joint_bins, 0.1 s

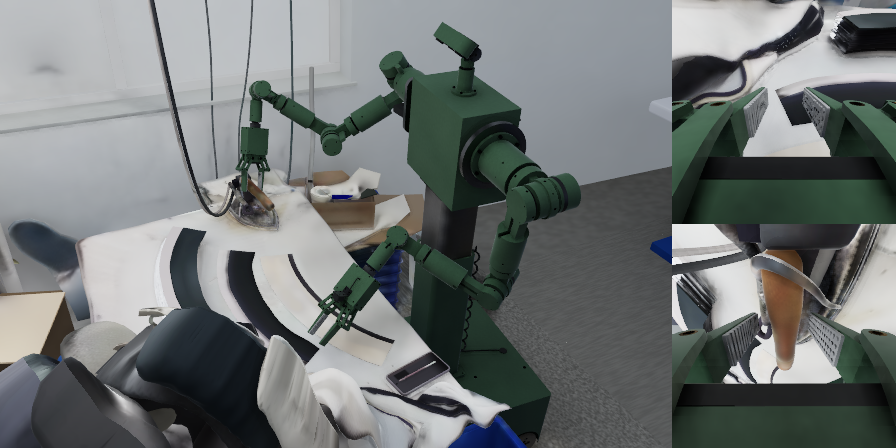R joints 146 -79 102 68 26 -116 -117, 516 -490 111, 22 42 -88, -87 -33 -37, 61. L joints -85 -103 145 -102 58 86 -61, 515 248 69, 73 22 -64, 28 -96 0, 44. Camera 906 1477 1316, -28 -78 -56, -94 34 0

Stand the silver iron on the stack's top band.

128 128 128 128 128 128 128 177 128 128 128 128 128 128 128 135
